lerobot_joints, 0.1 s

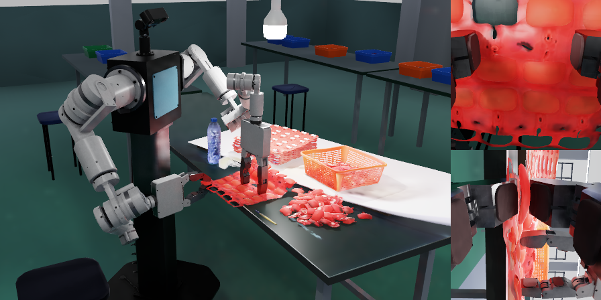R joints 132 -70 144 -94 92 -56 -140, 222 98 20, 47 88 1, 0 -1 100, 17. L joints -134 -103 151 -97 -40 124 -135, 423 105 24, -2 0 -100, 79 -62 -2, 102. Camera 946 -1677 865, -32 88 -34, 94 34 0
{"right_j1.pos": 132.4, "right_j2.pos": -70.1, "right_j3.pos": 144.1, "right_j4.pos": -93.8, "right_j5.pos": 92.4, "right_j6.pos": -56.4, "right_j7.pos": -140.2, "right_grip.pos": 17, "left_j1.pos": -133.5, "left_j2.pos": -102.6, "left_j3.pos": 151.0, "left_j4.pos": -96.9, "left_j5.pos": -40.2, "left_j6.pos": 123.7, "left_j7.pos": -134.6, "left_grip.pos": 100}

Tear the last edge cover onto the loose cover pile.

{"right_j1.pos": 132.8, "right_j2.pos": -67.9, "right_j3.pos": 143.4, "right_j4.pos": -96.5, "right_j5.pos": 91.7, "right_j6.pos": -56.6, "right_j7.pos": -141.2, "right_grip.pos": 17, "left_j1.pos": -133.5, "left_j2.pos": -102.6, "left_j3.pos": 151.0, "left_j4.pos": -96.9, "left_j5.pos": -40.2, "left_j6.pos": 123.7, "left_j7.pos": -134.6, "left_grip.pos": 100}
